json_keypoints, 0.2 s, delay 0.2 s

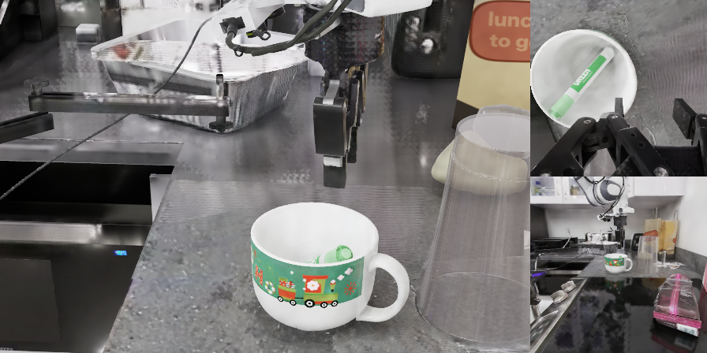R 607 319 125, 2 1 -100, 36 93 1, 54. Camera 462 -415 475, 8 90 -44, 100 -9 0
{"arm": {"points": [604.2, 317.9, 245.0, 593.7, 284.1, 124.5, 620.1, 353.0, 125.5]}}

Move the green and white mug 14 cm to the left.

{"arm": {"points": [597.2, 315.8, 295.9, 578.1, 265.6, 175.7, 616.1, 366.9, 176.1]}}
